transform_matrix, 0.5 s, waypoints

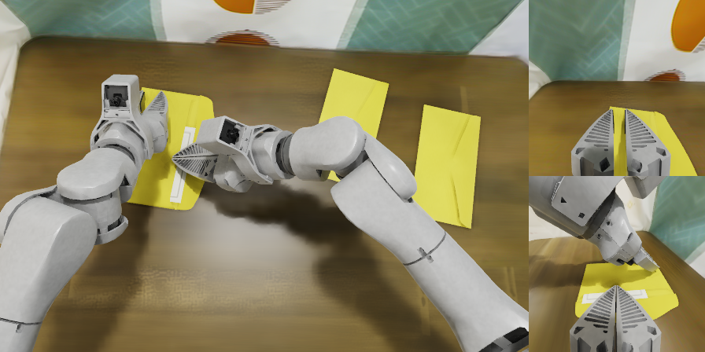R 481 141 20, 28 69 -67, 93 -38 1, 0. L 605 183 22, 72 -12 -69, -16 -99 0, 25. Base. Camera 222 64 762, 27 -8 -96, -15 -99 4
right matrix: 0.246 0.927 0.284 0.481 0.618 -0.376 0.690 0.141 0.746 0.006 -0.665 0.020; gripper: 0.000
left matrix: 0.678 -0.163 0.717 0.605 -0.112 -0.987 -0.118 0.183 0.727 -0.001 -0.687 0.022; gripper: 0.025
base: 0.000 0.000 0.000

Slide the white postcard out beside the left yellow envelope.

right matrix: 0.235 0.928 0.288 0.475 0.619 -0.371 0.692 0.118 0.749 0.016 -0.662 0.020
left matrix: 0.686 -0.165 0.709 0.603 -0.117 -0.986 -0.117 0.183 0.719 -0.003 -0.695 0.017; gripper: 0.026
